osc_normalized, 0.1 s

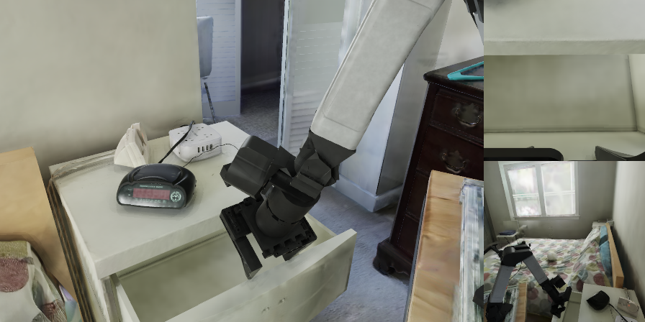R 289 195 155, 52 -2 -86, -2 -100 2, 73. Camera -84 498 617, 73 -49 -49, -56 -83 0

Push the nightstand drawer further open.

[-0.021, 0.000, 0.001, 0.003, 0.005, 0.008, -0.99]
